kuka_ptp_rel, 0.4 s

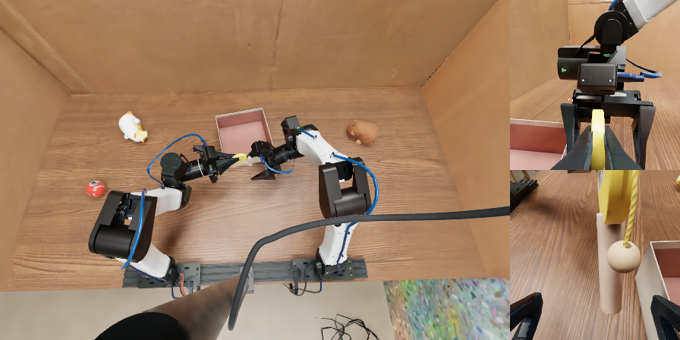R joints 12 116 79 -52 -62 -86, 333 -27 119, -17 86 -47, 98 18 -3, 81. L joints -12 101 34 70 64 -4, 331 26 200, 25 -97 3, -97 -25 2, 8. Camera 5 -16 893, 38 -3 -92, -4 -100 1

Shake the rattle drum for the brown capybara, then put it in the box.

R: PTP_REL {A1 0.04, A2 0.19, A3 0.26, A4 -0.06, A5 -0.06, A6 -0.23}
R: GRIP(81.5)
L: PTP_REL {A1 -0.04, A2 -0.18, A3 -0.04, A4 -0.42, A5 -0.04, A6 0.08}
L: GRIP(0.0)
